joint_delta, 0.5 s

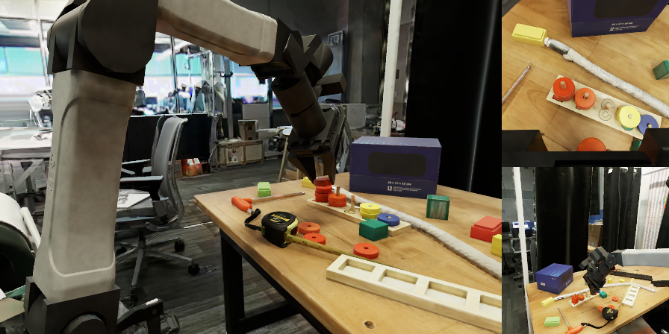R joints 13 103 92 -39 0 -11, 444 92 88, 63 14 -76, 35 -93 12, 32. Camera 14 -326 234, 54 82 -20, 83 -55 -2

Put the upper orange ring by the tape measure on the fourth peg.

R466594646406344254486
